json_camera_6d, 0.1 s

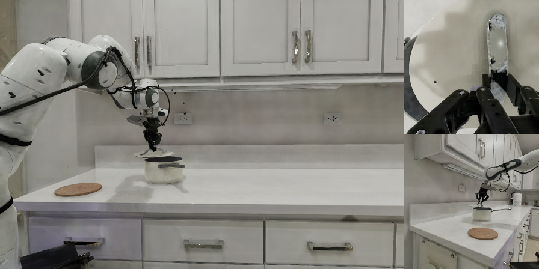R -254 71 1160, 0 96 27, -70 -19 68, 21. Camera 295, -1 -100 -5
{"arm": {"position": [-0.254, 0.071, 1.160], "rotation": [-0.710, 0.186, -0.679, -0.704, -0.189, 0.684], "gripper": 0.021}}

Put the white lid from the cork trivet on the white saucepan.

{"arm": {"position": [-0.253, 0.063, 1.161], "rotation": [-0.700, 0.185, -0.690, -0.714, -0.184, 0.675], "gripper": 0.001}}
